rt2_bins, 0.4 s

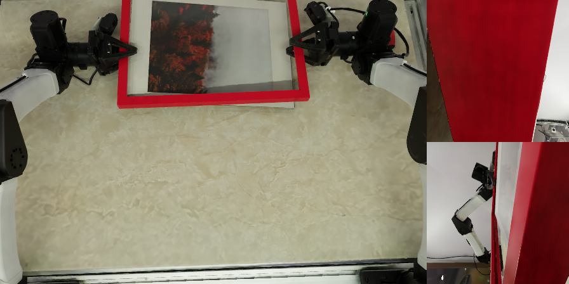R 545 -195 72, 0 100 -2, 5 -2 -100, 44. L 548 190 58, 2 -100 -4, 5 -4 100, 19. Camera 141 9 758, 25 -1 -97, -4 -100 0

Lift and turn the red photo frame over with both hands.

0 128 128 127 128 130 128 235 129 128 122 128 126 131 235
